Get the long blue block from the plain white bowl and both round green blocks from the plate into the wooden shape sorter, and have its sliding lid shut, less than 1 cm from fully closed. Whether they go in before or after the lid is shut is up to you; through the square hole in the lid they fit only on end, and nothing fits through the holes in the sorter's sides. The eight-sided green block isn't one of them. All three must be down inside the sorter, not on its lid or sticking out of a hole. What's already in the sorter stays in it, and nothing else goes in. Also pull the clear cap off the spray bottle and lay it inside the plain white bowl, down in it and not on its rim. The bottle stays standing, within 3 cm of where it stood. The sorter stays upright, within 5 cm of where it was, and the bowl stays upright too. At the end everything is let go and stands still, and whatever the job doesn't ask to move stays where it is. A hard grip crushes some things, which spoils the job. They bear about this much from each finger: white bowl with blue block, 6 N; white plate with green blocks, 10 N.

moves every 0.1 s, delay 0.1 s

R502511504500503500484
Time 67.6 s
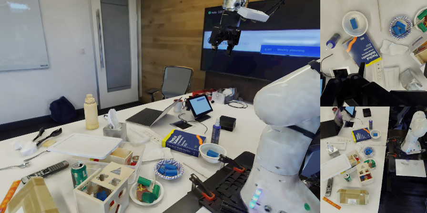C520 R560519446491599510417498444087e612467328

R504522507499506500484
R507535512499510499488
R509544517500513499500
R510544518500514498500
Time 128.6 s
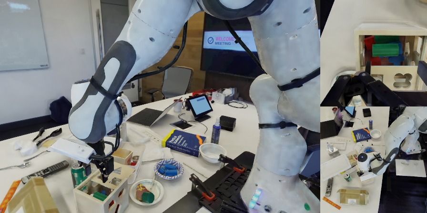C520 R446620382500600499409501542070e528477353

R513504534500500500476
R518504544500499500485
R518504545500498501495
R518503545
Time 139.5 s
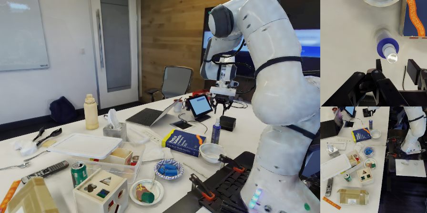C520 R594610517500600500409500542044e565481419

hold
hold
hold
hold
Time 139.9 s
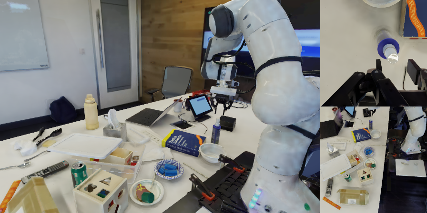C520 R594610517499600499409500543044e566482420

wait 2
R500508501
R499515502
R499516503
R500518504
R501518506
R501517507
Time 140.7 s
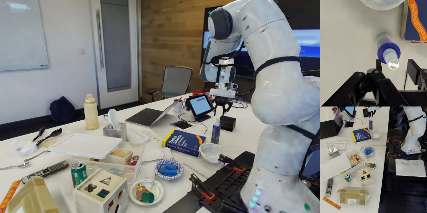C520 R593614516500600497409501542044e565483421

R501515508
R501511508503501500500
R501510508503501501500
R500510509504501501500
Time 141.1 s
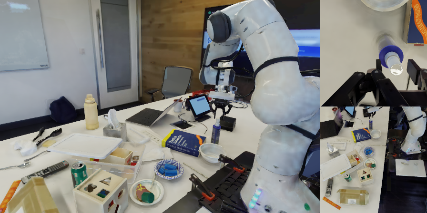C520 R593617516501600495409503541044e565486423

R500511509504501501500
R500511508504501501500
R500509508504501501500
R500506508504501501500
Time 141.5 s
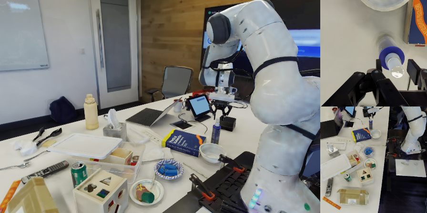C520 R593620516500600495409502541044e565487424

R500504508504501501500
R500502508504501501500
R500502508504502501500
R500502508504502501500
